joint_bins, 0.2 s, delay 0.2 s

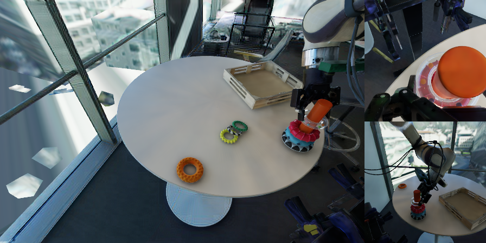R joints -12 26 -1 -115 7 107 8, 433 -71 123, -53 22 -82, 39 92 0, 84. Camera 283 505 537, 61 -33 -72, -48 -88 0

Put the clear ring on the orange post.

128 130 128 128 128 130 128 126
